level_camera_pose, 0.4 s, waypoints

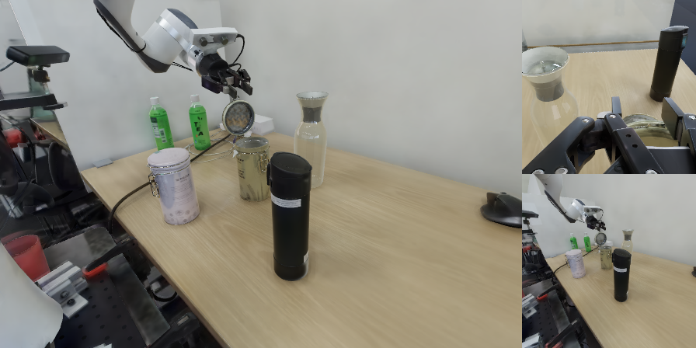R -57 125 713, 57 33 -75, -80 2 -60, 43. Camera 396, -3 46 89, 100 6 0
R486531428557533425420502440043

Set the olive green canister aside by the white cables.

R486528417539576448419500441044
